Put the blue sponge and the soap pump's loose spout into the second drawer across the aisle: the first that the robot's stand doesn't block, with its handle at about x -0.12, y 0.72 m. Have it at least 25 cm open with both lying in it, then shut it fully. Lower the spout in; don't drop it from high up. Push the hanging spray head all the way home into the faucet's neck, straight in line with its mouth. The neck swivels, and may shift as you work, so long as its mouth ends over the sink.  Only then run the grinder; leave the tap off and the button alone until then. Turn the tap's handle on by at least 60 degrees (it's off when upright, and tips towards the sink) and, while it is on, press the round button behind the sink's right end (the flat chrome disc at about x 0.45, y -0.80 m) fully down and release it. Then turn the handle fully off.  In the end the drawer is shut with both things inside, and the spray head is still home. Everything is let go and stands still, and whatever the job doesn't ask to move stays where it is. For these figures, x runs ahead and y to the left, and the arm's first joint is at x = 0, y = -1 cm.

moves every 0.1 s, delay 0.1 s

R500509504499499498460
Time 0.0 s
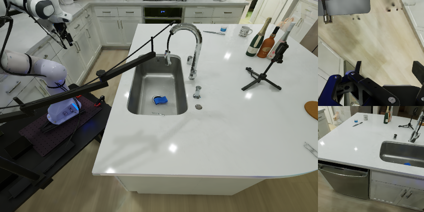C549 R329616508484597519424476560088e319541378

R500519507499498497460
R500543517498495493460
R501563527497493489460
R501580533496490486468
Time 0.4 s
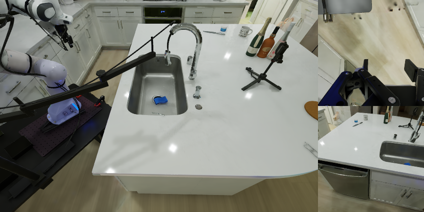C549 R329622510487598518422479559062e319539382

R500588537494489486477
R493590538494488488487
R485589540494489491500
R468584540495489497500
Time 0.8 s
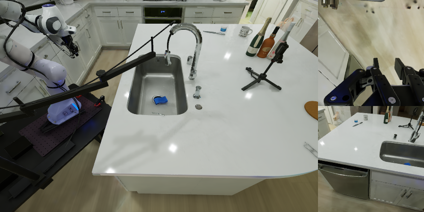C549 R328647518500599513414494550034e323532403

R453577541495488502500
R436566539496489508500
R425558538496489513500
R415548533497490518500
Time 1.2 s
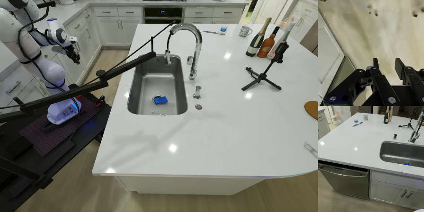C549 R316669525501600508408498538035e331530432

R410541528497491521500
R406535521496491522500
R404531515496490521500
R403527509496489521500
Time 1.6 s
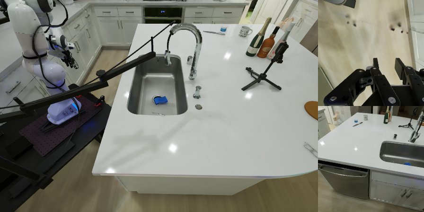C549 R290681530482598503406482529035e341537455

R403525504495488521500
R403522498495487521500
R404520494494487521500
R404517488493488521500
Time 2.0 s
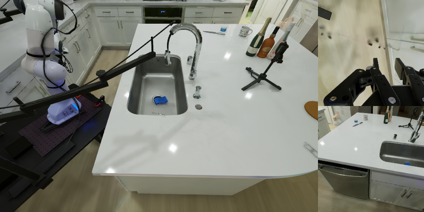C549 R262688528465593494408466519035e344549472

R404515484493488521500
R404513481493488521500
R405512479492488521500
R405512477492488520500
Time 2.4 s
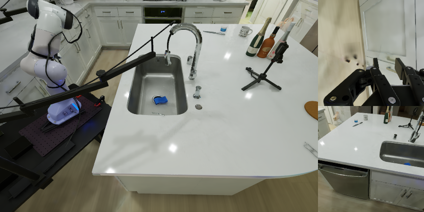C549 R236692520450585482413451510035e342564485

R405512477491488520500
R405512476491487520500
R405512476490487519500
R414511479491488518500
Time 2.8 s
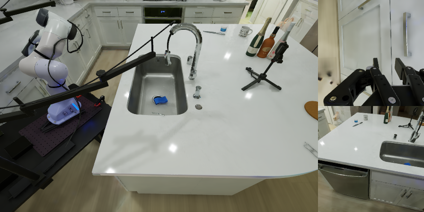C549 R209695510439573468423437503035e335582494

R422511482492490516500
R440508489494493513500
R456506495495495510500
R474503501496497506500
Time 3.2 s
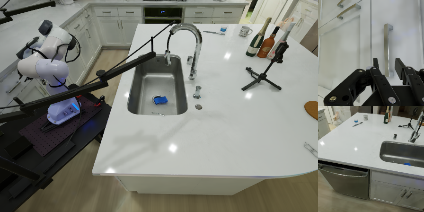C549 R187698502434561457432427501035e326599498

R487500505498498504500
R494498506499498502500
R497497505
R498497503
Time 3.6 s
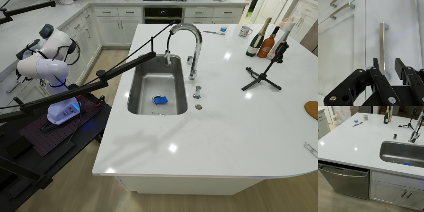C549 R183699502432558455435424501035e323604498

R498497502
R498498501
hold
hold
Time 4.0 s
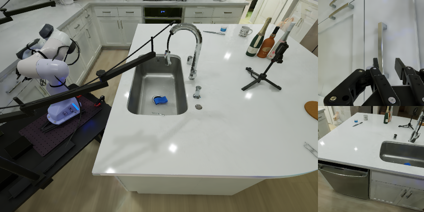C549 R183698502432557454435424501035e323604498

hold
hold
R502501500
R502501500
R502501500
R502501500
R502501500
R502501500
R502501500
R502501500
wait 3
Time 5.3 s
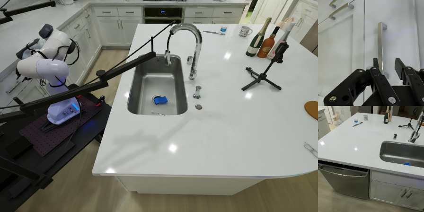C549 R182698502432557454435424501035e322605498

hold
R496505496
R491509493
R477522484
R464534476
R458537477
R458536480500503502500
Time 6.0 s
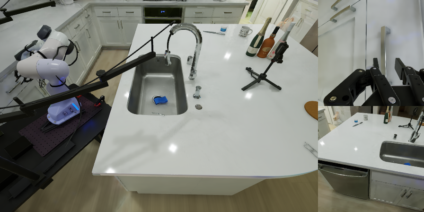C549 R179703497434558452434425499035e318606497

R467527489500503502500
R477519498500503502500e478518492
R486512505500503502500e487511495
R491507507501503501500
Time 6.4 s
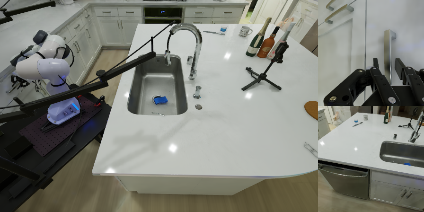C549 R171710491434557452435424500035e309612495

R493505506
R494505503
R495505502
R495505502
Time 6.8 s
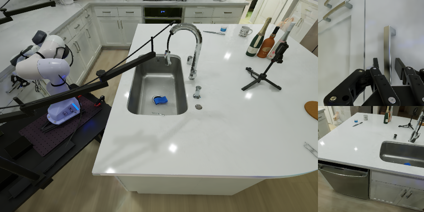C549 R170710492433557452435424500035e308613494

R496505502
R496504501
R497502501
R499501500
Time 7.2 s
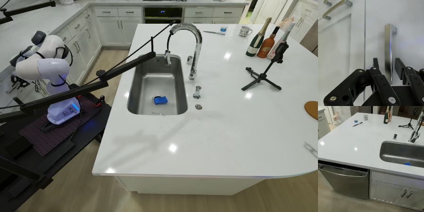C549 R169711492433558454435424500035e307613494

hold
hold
R500499500499500501465
R501499500499500501465
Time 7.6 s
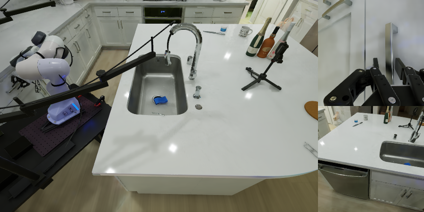C549 R169712493432558454435424500033e307613494

R501499500499500501468
R502499499500500500477
R508502499500500500486
R512502499500500500486
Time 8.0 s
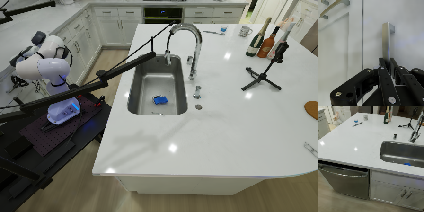C549 R168711493432557454436424501014e307613494

R528502499500500500486e519488507
R543502499e531483511
R562502498
R577502498
R586502498
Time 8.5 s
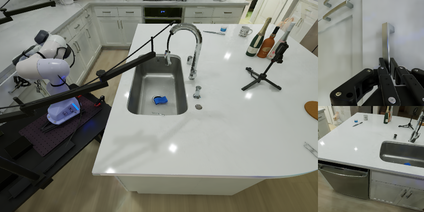C549 R175711493430555454437422502014e314612496

R590502498501499497490
R590502498501500497490
R589502498502500496490
R587502498503500496490
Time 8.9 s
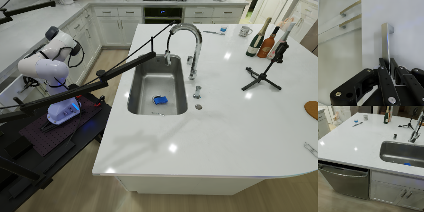C549 R196710492430553452438421503014e332608499

R585502498503500495490
R584502498503500495490
R583502498503500495490
R577502498503499495490
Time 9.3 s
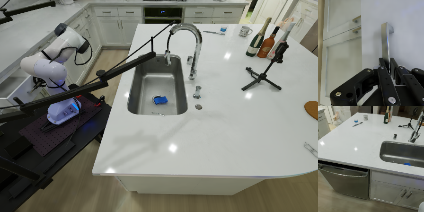C549 R218710492429553453439421504014e349603499

R572502498503499495490
R557502499503498495490
R545502499503498496490
R529502499502498496490
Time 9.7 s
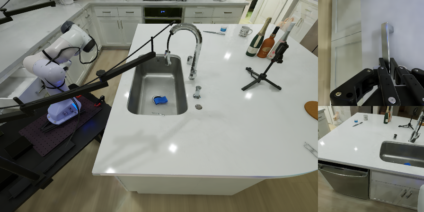C549 R235710492429553454438421504014e362599495

R518502500502498496490e500482497
R512502500502497496490e495484499
R509502500502497496490
R509502500502497496490
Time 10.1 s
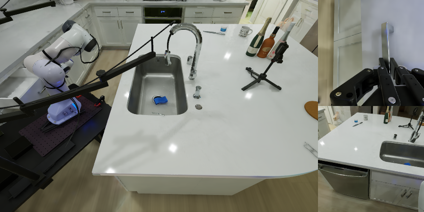C549 R239710492429554455438421504014e365597494

R509502500502497496490
R509501500502498496490
R508501500501498497490
R507501500
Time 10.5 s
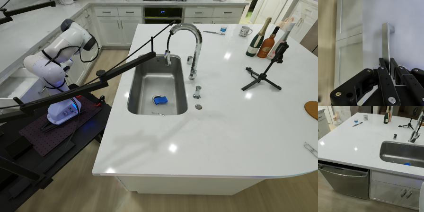C549 R240710492431556454437423502014e364595494

R505501500
R503501500
hold
hold
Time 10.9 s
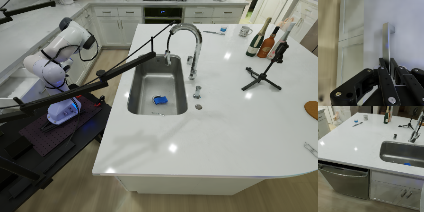C549 R241710492432557453436424500014e363593494

hold
hold
R499500500500501500519
R500499500500500500519
R500499500500500500519
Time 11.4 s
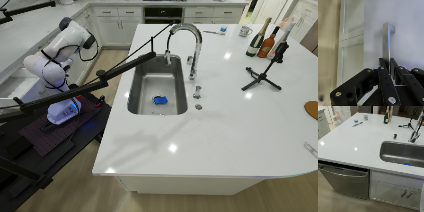C549 R242711492432557454435424500018e363593494

R498497500500500501511
R499491501
R502487504
R515476511499500501500
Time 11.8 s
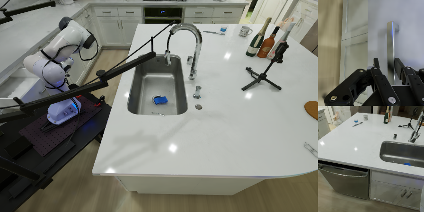C549 R244712493433559454434425500033e364591493

R527466518
R542455526496505497500
R553448530494509492500
R561443529491514485500
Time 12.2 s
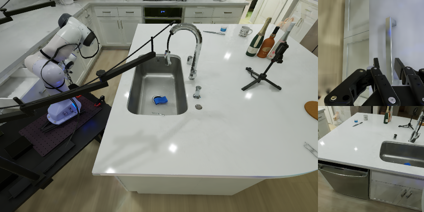C549 R252706501433560456433426502033e368584489

R564442526488517480500
R567443522488519477500
R569445520488519475500
R573450514488520475500
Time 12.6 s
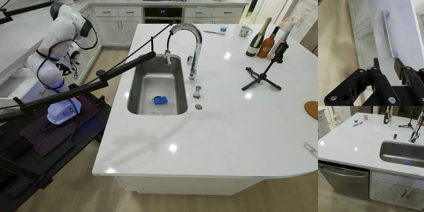C549 R272691513437567461423440521033e371565477

R577454509489520475500
R581459502490520476500e464439440
R583464496491520477500e460446442
R585469491492520478500
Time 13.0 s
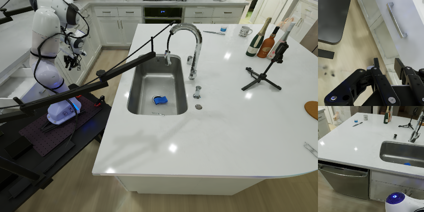C549 R296678521447578467418462542033e365547461

R586473487493520478500
R587476484493520479500
R587478482494520480500
R586480480494520481500
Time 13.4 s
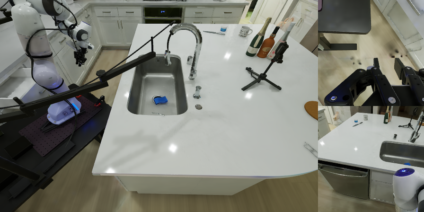C549 R323669521458587473422481560033e354536447

R585482478494519481500
R586486475495517482500
R587490473495516482500
R586495470496514483500
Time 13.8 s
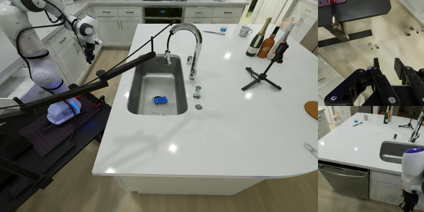C549 R351662519470593479433496574033e345531438

R586498468496513484500
R585502466497512485500
R585505465498511486500
R584510465500510486500
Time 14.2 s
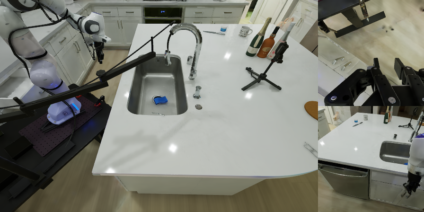C549 R378658511483597481444506583033e342530434

R583513464500509486500
R581515463501508487500
R581516463501507487500
R580519464502507488500
